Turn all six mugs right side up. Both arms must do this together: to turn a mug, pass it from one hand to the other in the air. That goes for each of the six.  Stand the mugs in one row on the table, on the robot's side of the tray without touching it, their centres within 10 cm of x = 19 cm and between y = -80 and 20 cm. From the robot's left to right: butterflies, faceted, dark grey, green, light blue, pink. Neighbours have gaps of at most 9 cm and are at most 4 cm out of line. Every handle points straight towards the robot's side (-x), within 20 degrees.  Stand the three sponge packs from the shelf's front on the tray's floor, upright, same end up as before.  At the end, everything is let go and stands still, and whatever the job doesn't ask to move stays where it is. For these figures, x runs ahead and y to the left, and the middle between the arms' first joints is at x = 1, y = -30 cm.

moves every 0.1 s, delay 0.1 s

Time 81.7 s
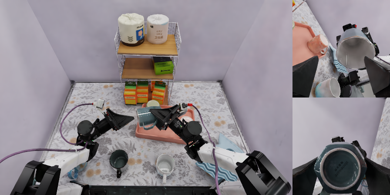C551 R499648347430482569496597522078 L479655345582486556517414453090

R499494500
R499497500
R499498500
R499498500
R499498500
R499498500
R499498500
hold
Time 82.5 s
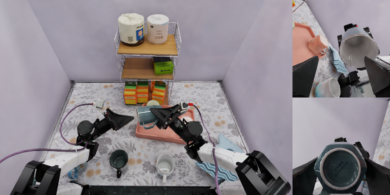C551 R499647347430480569495597523078 L479655346582485556517414453090

hold
hold
hold
hold
hold
hold
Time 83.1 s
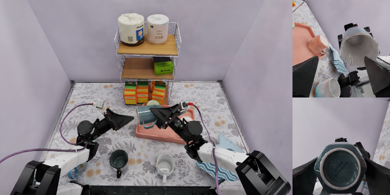C551 R499647348430480569495597523078 L479655346582485556517414453090

hold
hold
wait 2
L509501503499500500493
L516500506499500500493
L520500508500500500486
